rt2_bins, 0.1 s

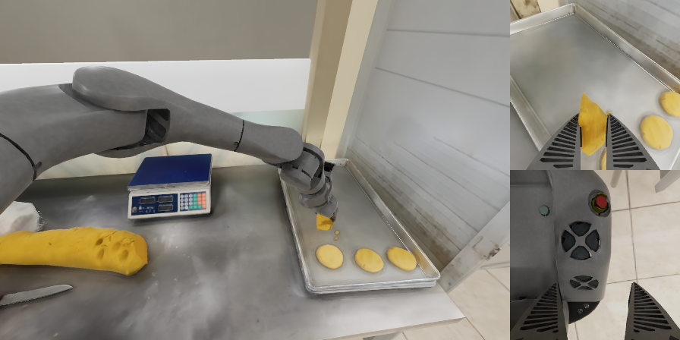R -23 -230 -401, -2 0 -100, 0 -100 0, 119. L 524 -217 122, 35 -41 -84, -64 -76 11, 44. Base. Camera 55 23 648, 81 -1 -59, -1 -100 0

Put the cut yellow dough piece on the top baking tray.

0 128 128 128 128 128 128 2 128 128 128 128 128 128 160 128 128 128
